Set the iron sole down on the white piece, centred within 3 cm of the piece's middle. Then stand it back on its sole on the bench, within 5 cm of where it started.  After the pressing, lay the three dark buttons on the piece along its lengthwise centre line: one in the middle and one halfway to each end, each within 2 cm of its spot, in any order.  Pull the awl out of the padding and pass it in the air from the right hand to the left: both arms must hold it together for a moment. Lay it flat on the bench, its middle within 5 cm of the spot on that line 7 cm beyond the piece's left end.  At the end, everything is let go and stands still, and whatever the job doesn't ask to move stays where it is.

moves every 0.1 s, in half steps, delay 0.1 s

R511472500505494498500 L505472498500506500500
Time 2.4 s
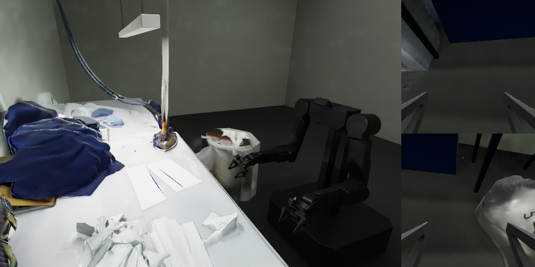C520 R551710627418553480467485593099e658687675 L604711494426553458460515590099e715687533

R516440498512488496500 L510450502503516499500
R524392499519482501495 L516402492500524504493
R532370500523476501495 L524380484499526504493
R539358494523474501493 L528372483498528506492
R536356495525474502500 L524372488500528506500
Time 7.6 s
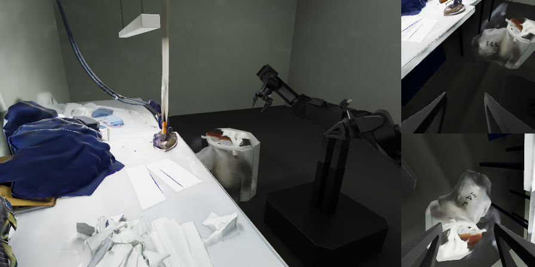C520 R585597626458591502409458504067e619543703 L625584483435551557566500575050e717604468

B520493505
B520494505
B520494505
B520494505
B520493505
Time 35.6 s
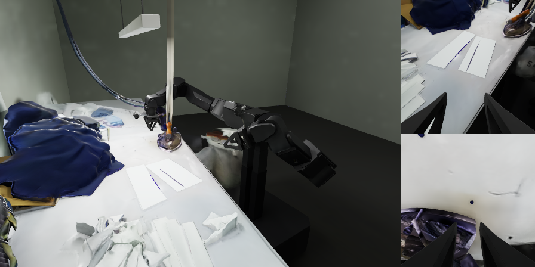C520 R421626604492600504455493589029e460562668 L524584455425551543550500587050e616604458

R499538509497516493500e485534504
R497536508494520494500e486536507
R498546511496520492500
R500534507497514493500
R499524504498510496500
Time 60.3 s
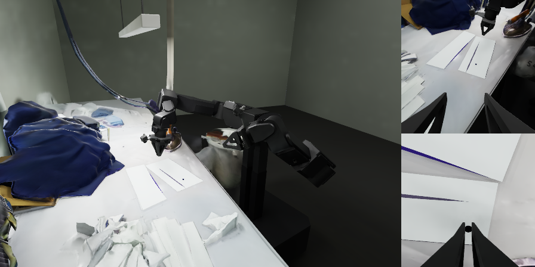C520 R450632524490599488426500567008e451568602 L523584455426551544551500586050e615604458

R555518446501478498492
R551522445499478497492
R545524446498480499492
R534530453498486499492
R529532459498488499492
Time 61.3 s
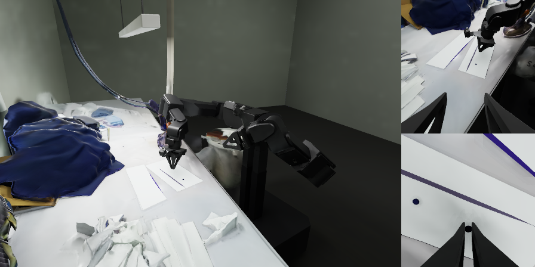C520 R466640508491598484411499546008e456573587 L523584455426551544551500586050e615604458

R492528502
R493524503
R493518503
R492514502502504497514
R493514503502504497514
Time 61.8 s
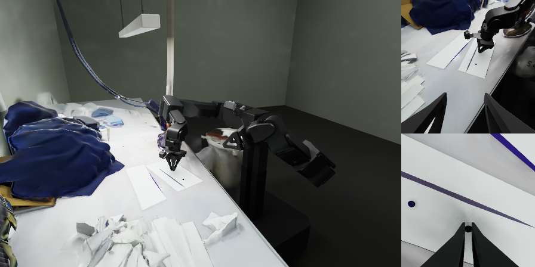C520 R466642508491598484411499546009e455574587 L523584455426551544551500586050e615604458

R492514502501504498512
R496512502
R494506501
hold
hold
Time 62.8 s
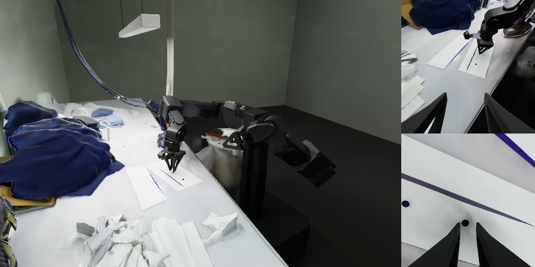C520 R465640509492599487412499548020e455574587 L523584455426551544551500586050e615604458

R500466493
R502480497
R502482497
R502482497
R502482497
R502482497
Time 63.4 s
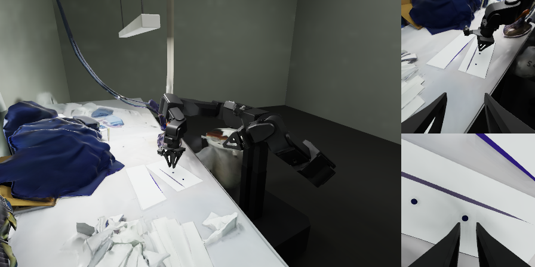C520 R465637509491599486412499548020e456571587 L523584455426551544551500586050e615604458

R501486498
R501494498
hold
hold
R485496519501508498500
R471494536502518497500
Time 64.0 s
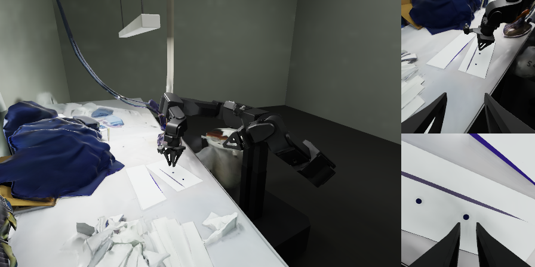C520 R465636509492599486413500549020e456570589 L523584455426551544550500586050e615604458

R456492552501526498500
R458492556501526498500
R464494558502522497500
R464492558502524497500
R461492558502526497505
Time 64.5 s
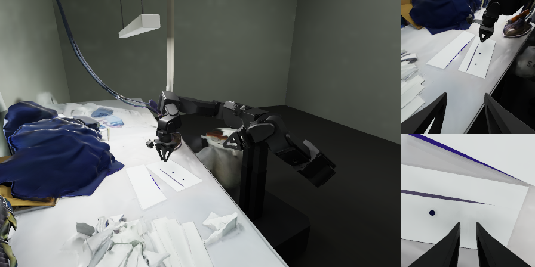C520 R452634522491599490429501571020e452570599 L523584455426551543550500586050e615604458

R462492557502524497505
R462494557502524497505
R461494558504524498500
R461496558504526498500
R459496559503526499500
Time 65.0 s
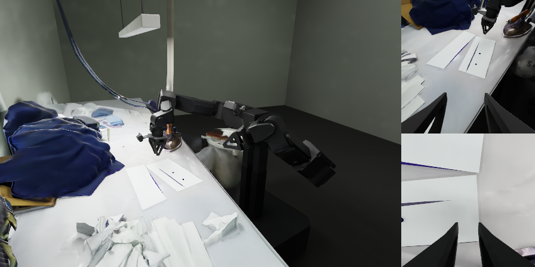C520 R441632535492599493449502586026e449569610 L523584455426551543550500586050e615604458

R457500561504526498500
R456502562505528496500
R455502561504530498500
R453504560504530498500
R447504561502532497500
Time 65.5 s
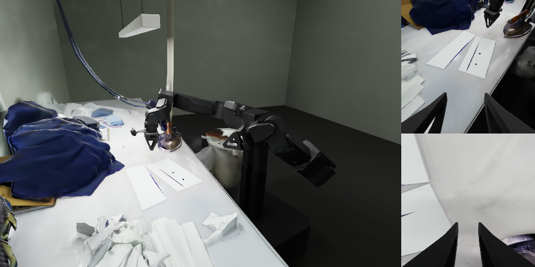C520 R431631549494600497470501595026e447569619 L523584455426551543550500586050e615604458

R446504563502534497500
R446506563502534497500
R447508561502534497500
R449510562502536497500
R449512562502536497500
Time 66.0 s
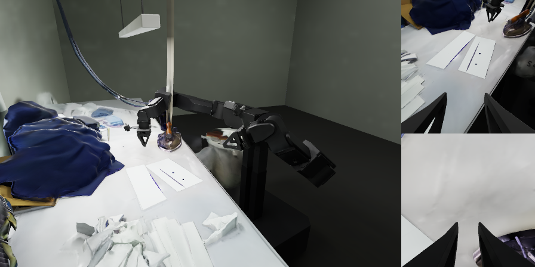C520 R419631563496600498499502600026e447570628 L523584455426551543550500586050e615604458

R448518564502536497500
R451520563502536497500
R451522563502536494500
R451526563503534492500
R446530560504532493500
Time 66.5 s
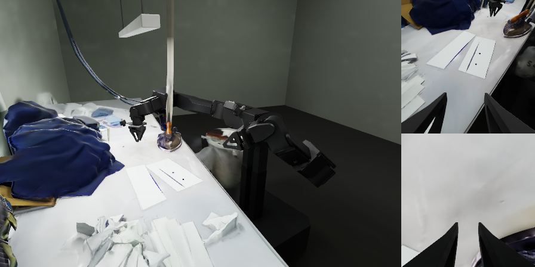C520 R407631576497600498527503596026e446571633 L523584455426551543550500586050e615604458

R442532558503530495500
R438536550503524495500
R440538544505518496500
R457532532507514497500
R466528518506506499500
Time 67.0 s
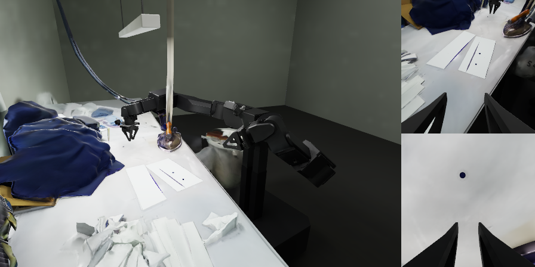C520 R394634586500600497544503590026e446573633 L523584455426551543550500586050e615604458

R467528507
R469530511506504499500
R474530514508504498500
R479526513508502498500
R483522508506502499500
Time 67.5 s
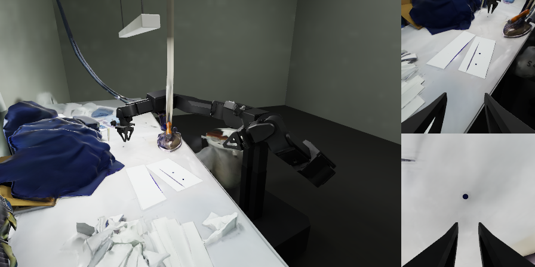C520 R387636587500600497544503590026e445575629 L523584455426551543550500586050e615604458

R486524507
R486526510506500499500
R487526508507500500500
R487524506507502500500
R492522504507500497500
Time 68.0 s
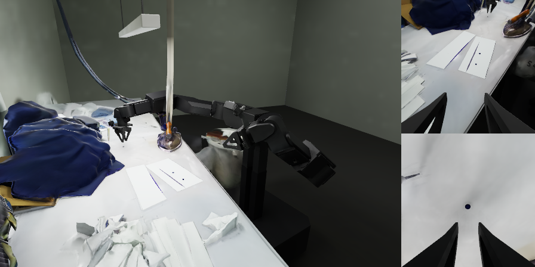C520 R384637588499600497545503589026e445575627 L523584455426551543550500586050e615604458

R497522505507500497500
R499520509507500500500
R501520506507500500500
R502520504506500499500
R502520504
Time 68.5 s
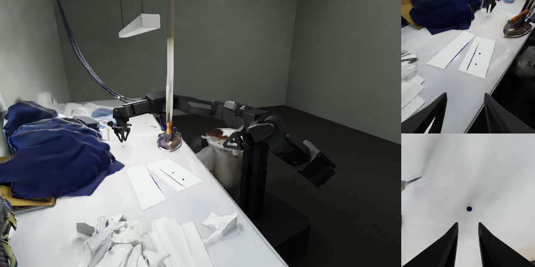C520 R383637588500600497545502589026e445576625 L523584455426551543550500586050e615604458

R503518502
R502508501
hold
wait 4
R501508498
R501516498
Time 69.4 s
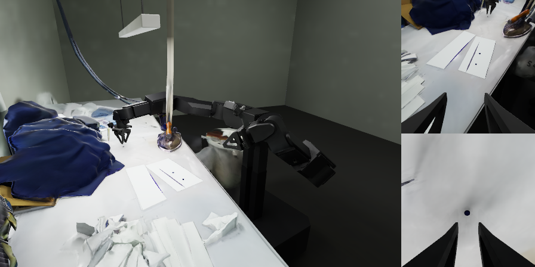C520 R383640588500600499545501589026e444577625 L523584455426551543550500586050e615604458

R503522495
R504520493
R504514491
R504510491
R503510492
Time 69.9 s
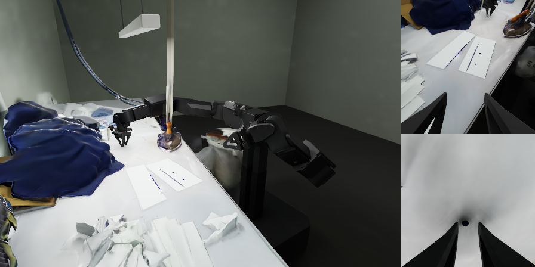C520 R383645589499600502545499589026e444580624 L523584455426551543550500586050e615604458

R503510492
R504508493
R506512492
R506512494
R506512494
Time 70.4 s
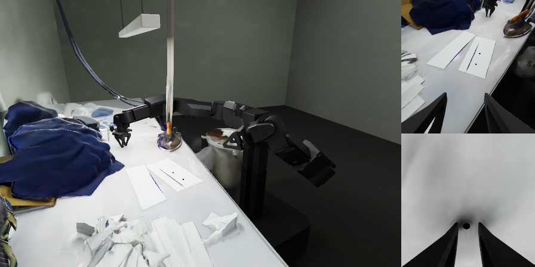C520 R383645589498600501546500589026e443581624 L523584455426551544551500586050e615604458

R507512497498498496474
R507512497498498496474
R507512500498500496486
R506510499498500496494
R508512498499500494494
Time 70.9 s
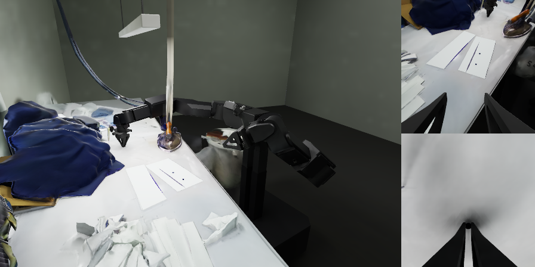C520 R382645588498600500545501589007e443581624 L523584455426551544551500586050e615604458

R506510499499500497494
R504486501
R504464501
R502440501
R492420502
R489426495500498507494
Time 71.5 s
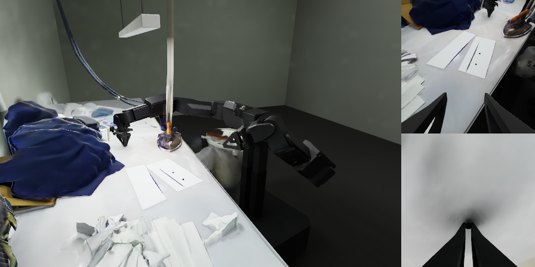C520 R385643589505600500545498589007e444579624 L523584455426551544551500586050e615604458

R487446494499498509494
R489470498500500507494
R489472502500502507494
R491474503498502506494
R492472502
R493474500
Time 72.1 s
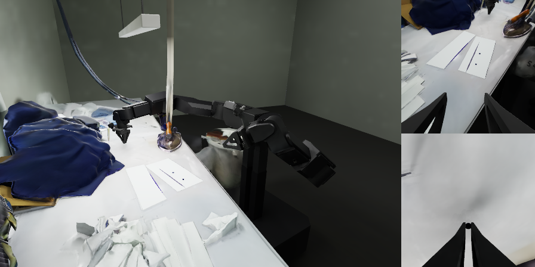C520 R385638587503600500544499590007e445576623 L523584455426551544551500586050e615604458

R493478500
R497490501
R497496501
hold
hold
R498498503
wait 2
R521494497
R544492495
